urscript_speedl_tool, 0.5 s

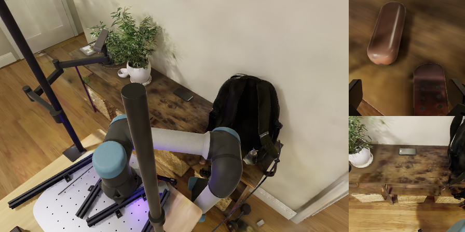R 231 1301 635, 1 68 74, 99 11 -11, 85. Camera 1378, 0 76 65, 100 0 0

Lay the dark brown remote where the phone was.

speedl(in_tool([-0.001, 0.018, -0.008, -0.05, -0.01, -0.07]), a=5)
rq_move(1)
